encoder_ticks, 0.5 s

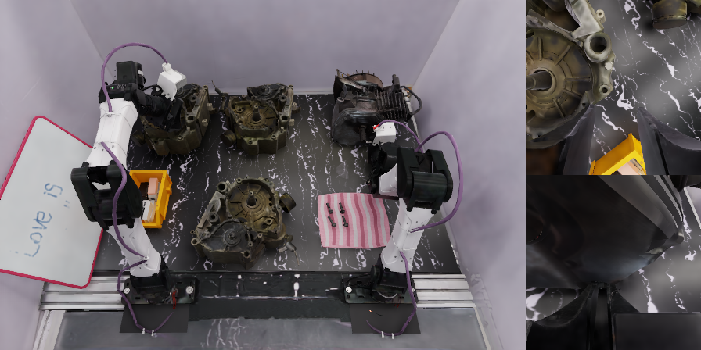R joints -7 118 41 62 1 -12, 481 -379 32, 96 -14 -25, -9 -97 22, 10. L joints 5 108 104 -54 28 37, 453 288 200, 52 -42 -74, -63 -77 0, 40. Camera -183 18 949, 51 0 -86, 0 -100 0
1973,3388,2509,2754,2065,1916,10,2107,3273,3237,1429,2363,2472,40

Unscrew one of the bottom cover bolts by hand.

1975,3389,2507,2759,2069,1899,21,2107,3273,3237,1429,2363,2472,40
